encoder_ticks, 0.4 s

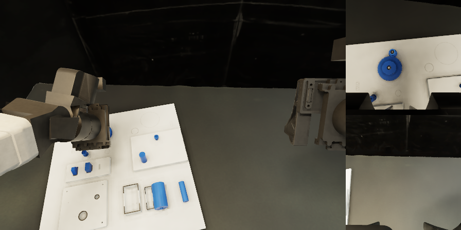R joints 1 72 70 -41 1 1, 336 -250 218, 73 -1 -68, -1 -100 0, 73. L joints -12 96 68 -32 -11 -16, 374 189 81, 52 8 -85, 12 -99 -2, 27. Camera 131 -18 539, 59 5 -80, 3 -100 -3
2054,2868,2849,1581,2060,2054,73,1909,3141,2824,1685,1921,1866,27

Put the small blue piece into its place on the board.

2054,2868,2849,1581,2060,2054,73,1822,3290,3048,1524,1966,1862,26
